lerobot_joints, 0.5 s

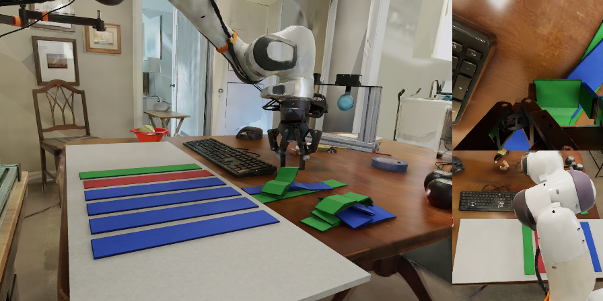R joints 22 55 -33 -80 19 124 141, 708 -59 48, -8 -17 -98, 49 -87 11, 49. Camera 199 -654 249, 46 86 -22, 89 -46 5
{"j1.pos": 22.4, "j2.pos": 55.4, "j3.pos": -32.9, "j4.pos": -79.7, "j5.pos": 18.9, "j6.pos": 123.9, "j7.pos": 140.8, "grip.pos": 56}

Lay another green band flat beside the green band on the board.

{"j1.pos": 25.8, "j2.pos": 34.2, "j3.pos": -37.3, "j4.pos": -91.0, "j5.pos": 14.8, "j6.pos": 116.3, "j7.pos": 131.6, "grip.pos": 41}
